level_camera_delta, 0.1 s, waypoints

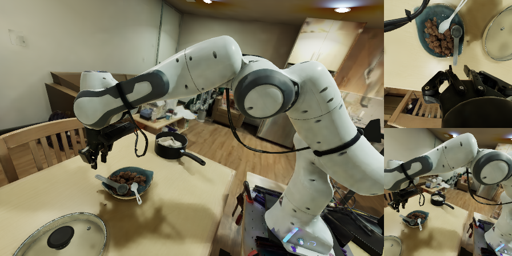R -281 430 488, 0 100 0, -27 0 -96, 42. Camera 554, 8 39 92, 98 -20 0

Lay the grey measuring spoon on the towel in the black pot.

R500520500500501500501
